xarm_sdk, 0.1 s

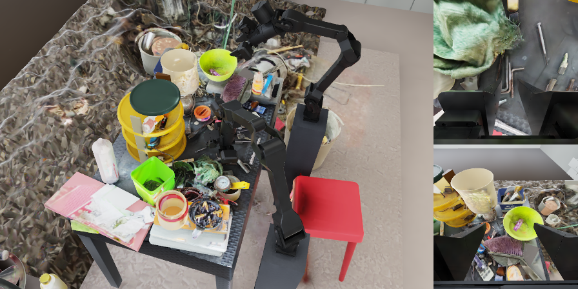R 354 -311 288, 78 -1 -63, 0 -100 1, 86. L 305 22 32, 11 8 -99, 45 -89 -2, 27. Camera 79 850 1157, 18 -60 -78, -96 -29 0
right.set_servo_cartesian([353.5, -311.0, 287.7, 178.7, -51.2, 1.2])
right.set_gripper_position(850)
left.set_servo_cartesian([304.6, 21.5, 32.3, -178.7, -7.6, 26.4])
left.set_gripper_position(271)

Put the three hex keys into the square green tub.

right.set_servo_cartesian([353.5, -311.0, 287.8, 178.8, -51.3, 1.2])
left.set_servo_cartesian([305.6, 22.0, 26.9, -178.7, -7.4, 26.6])
left.set_gripper_position(266)
